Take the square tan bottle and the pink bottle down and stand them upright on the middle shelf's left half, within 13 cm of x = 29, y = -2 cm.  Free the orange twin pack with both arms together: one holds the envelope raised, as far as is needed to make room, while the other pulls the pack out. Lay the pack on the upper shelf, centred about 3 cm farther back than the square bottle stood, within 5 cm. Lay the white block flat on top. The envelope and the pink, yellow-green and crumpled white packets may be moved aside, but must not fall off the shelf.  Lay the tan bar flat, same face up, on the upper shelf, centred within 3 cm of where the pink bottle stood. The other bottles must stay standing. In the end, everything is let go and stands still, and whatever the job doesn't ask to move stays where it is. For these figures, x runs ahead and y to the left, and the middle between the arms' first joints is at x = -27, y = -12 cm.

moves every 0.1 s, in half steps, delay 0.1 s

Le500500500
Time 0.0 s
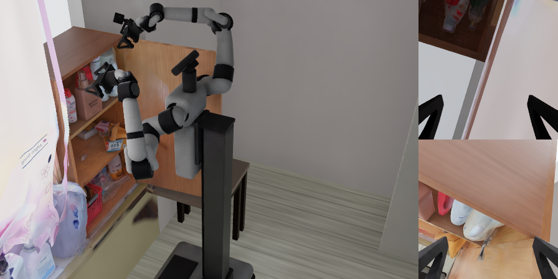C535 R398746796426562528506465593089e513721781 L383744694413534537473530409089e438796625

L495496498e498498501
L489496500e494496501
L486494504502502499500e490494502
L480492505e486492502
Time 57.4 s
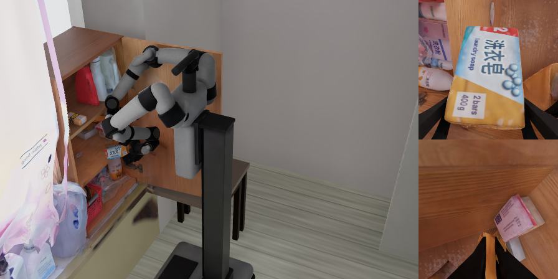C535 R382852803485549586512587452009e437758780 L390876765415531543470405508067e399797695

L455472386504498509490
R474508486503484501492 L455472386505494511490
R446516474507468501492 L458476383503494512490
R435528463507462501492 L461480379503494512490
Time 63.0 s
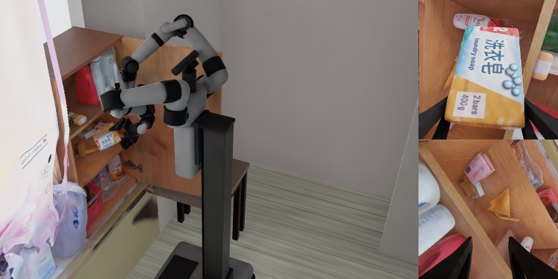C535 R396810771465582544531555423037e474721776 L390830731411541519458409499067e410748666

R524414529478532514500 L509410525507490501490
R521412532476532515500 L510418517504488498490e561428508
R519410537476534520500 L504432529505500506490e557436518
R518412540477538521500 L497436552507514516490
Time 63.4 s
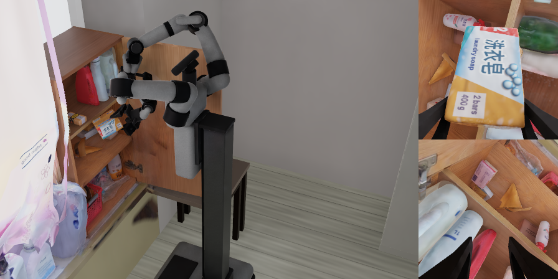C535 R401794776466586539508544410037e489718777 L393814734410541514458409494067e419735667

R514412544478542525500 L498452569509526520490
R510412546480546529500 L501462574509530520490e516478530
R503410545480550538500 L489470564505534520490e516484517
R496408546480554544500 L473474552501536522490
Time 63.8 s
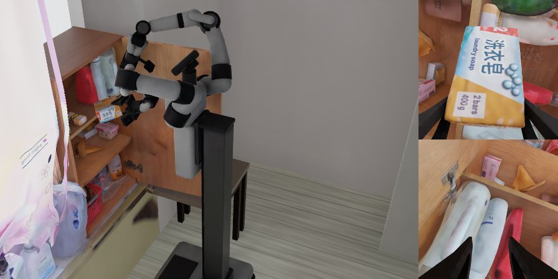C535 R403777783462585535474527407037e501718776 L393805747409527533470405495067e424730670

R498444529491534528500 L444482527497536523490
R501478513498512510500 L423494504492536521490
R502502504 L415506492488530517490e531494471
R501506502e499504518 L416508494490526511490e544470515
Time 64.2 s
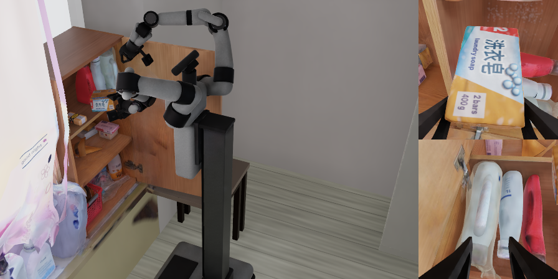C535 R403766788455581538453514413037e509719775 L381805753420516558484401505067e426730668

R501506502e500506520 L434510514494522505490
R500506500 L447518528497516499490
R501502506 L470532520498508496490e485498549
L484538503497504499490e487500543
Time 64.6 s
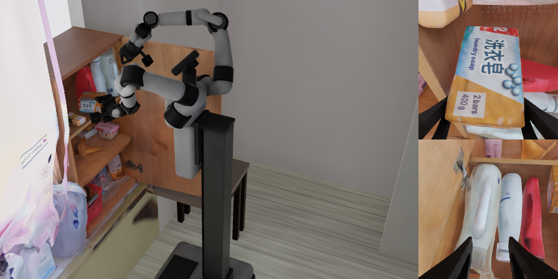C535 R403767788456581538453515413037e508719776 L370808756428516567487401510067e428728673

L490528502
L487518506500502504490
Re500504515 L489514500
Re499504513 L495510498
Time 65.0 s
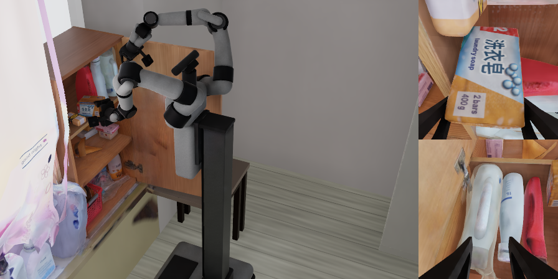C535 R403768788456581538453515413037e508719776 L369812756429514568489401509067e426728678

L496510495
L496510495
L496510495
L496510495
L496508495
L497506497
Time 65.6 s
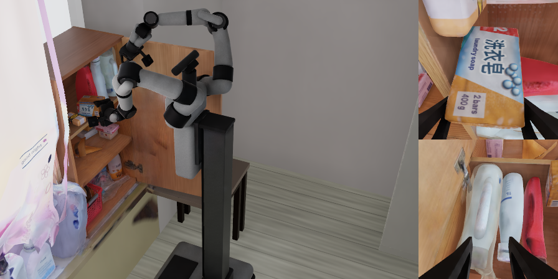C535 R403768788456581538453515413037e509719778 L369812757429514569490401510067e425729678

L498504496
hold
hold
L499502498499500498525
L500502500499500498525
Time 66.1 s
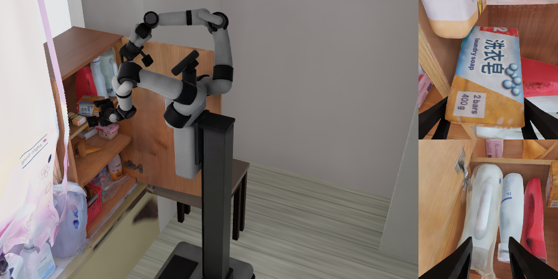C535 R403768788456581538453515413037e509719778 L369812757429514569490401510067e425729678

L499502498500500500522
L500500500503500501505
hold
hold
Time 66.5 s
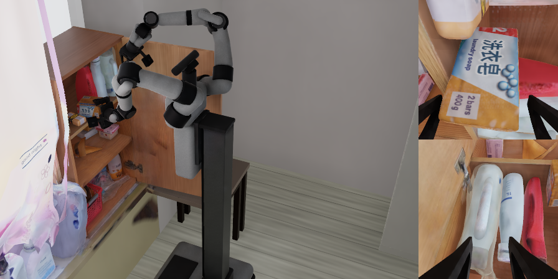C535 R403768788456581538453515413037e509719778 L369812756429515568489401510089e425729678

hold
L520498491500490500500
L538498483499482498500
L556502483498480495500
L547492483497480499500
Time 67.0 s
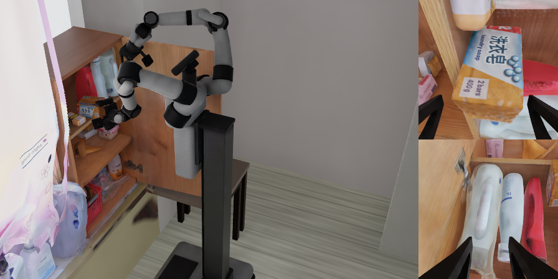C535 R403768788456581538453515413037e509719778 L373814754424516562487401509089e426728679

L519470489498478501500
L502452499499476498500
L478458510501484502500
L470484511
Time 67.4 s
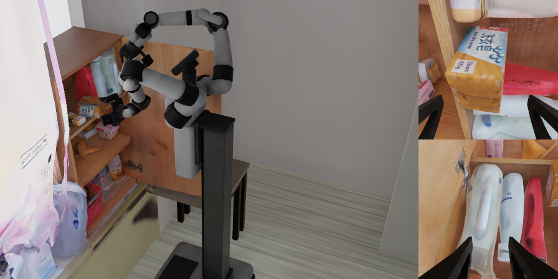C535 R403768788456581538453515413037e509719778 L377806754415516550485401507089e428726679

L464504508e473518494
L470508516e469520494
L468506517
L463500510
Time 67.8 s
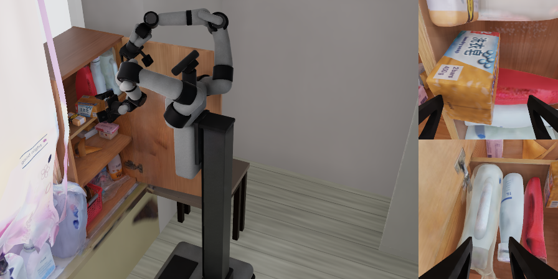C535 R403768788456581538453515413037e509719778 L371807756414517549485401508089e425728679

L515500493
L566500477
L590516475498504496500
L571522477496502495500e498504486
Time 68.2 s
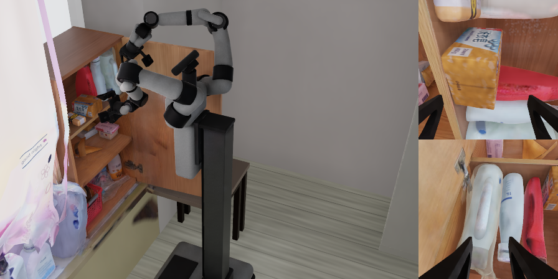C535 R403768788456581538453515413037e509719778 L376807755415518550484402508089e425728679

L550560513491504491489e460526529
L542598545489506481489
L537618571486512478483
L537618571486512480491
